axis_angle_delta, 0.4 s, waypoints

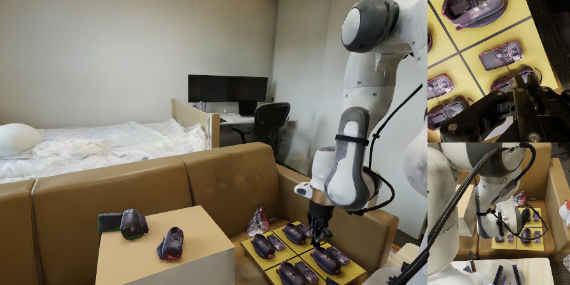R 317 -162 237, -1 2 -100, -84 55 2, 7. Camera 1 467 776, 81 -52 -28, -54 -84 0

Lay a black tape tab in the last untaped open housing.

position: 0.7 4.3 -6.2; rotation: -0.56 -0.82 -0.14 1.2; gripper: 0.0
